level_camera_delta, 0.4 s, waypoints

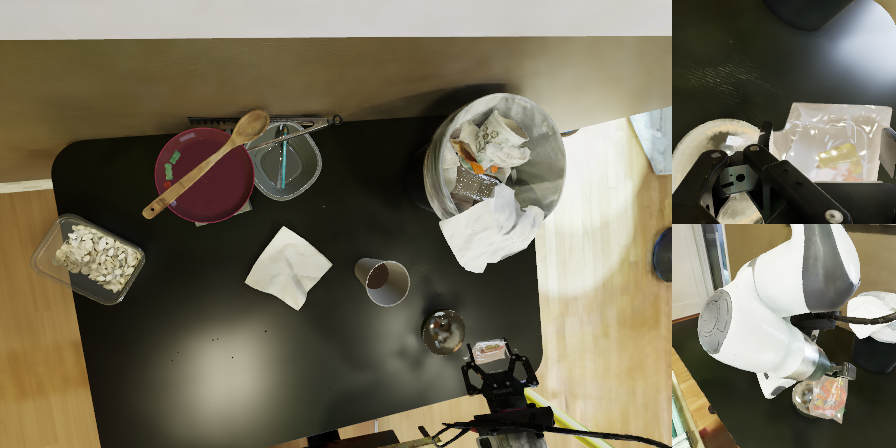R 488 658 -312, 5 65 76, 87 -40 28, 74. Camera 840, 21 98 -5, 98 -21 0

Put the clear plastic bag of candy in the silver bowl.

R455498483541463473460
